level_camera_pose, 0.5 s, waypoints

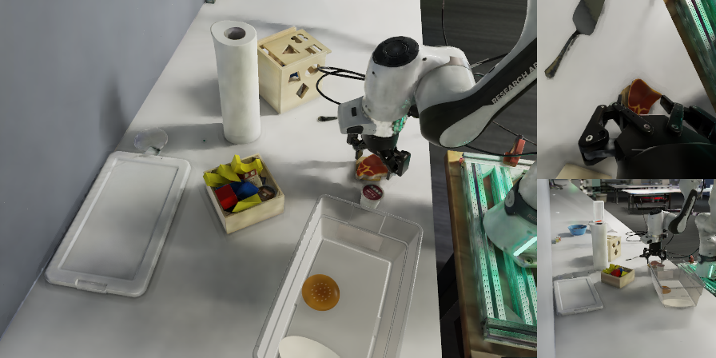R 249 707 606, 13 98 13, 72 0 -70, 83. Camera 725, 0 78 63, 100 -1 0
R562677402513598513572500430083

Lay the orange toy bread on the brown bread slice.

R557654390512599508553500415087
